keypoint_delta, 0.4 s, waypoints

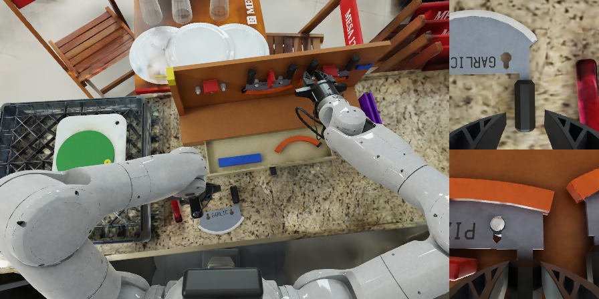R 276 747 486, -13 42 90, -99 0 -14, 24. L -72 889 114, 3 99 -12, -98 0 -19, 41. Camera 974, 1 95 30, 100 -1 0

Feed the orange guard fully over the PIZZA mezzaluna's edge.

R499501504476501496524501503 L500500499495501500504501502
